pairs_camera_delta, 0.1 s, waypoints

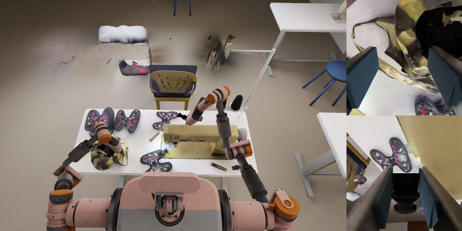R 85 17 1168, -30 32 90, -44 79 -43, 24. L -350 207 1234, 1 54 84, -84 -45 30, 47. Camera 1276, 1 -54 -84

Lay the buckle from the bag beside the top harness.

R: position x=+16 y=-45 z=+69 rotation rx=-2.2 ry=+5.8 rz=+8.6 grip=-24 | L: position x=-57 y=+1 z=+41 rotation rx=-0.1 ry=-0.9 rz=-0.5 grip=-1
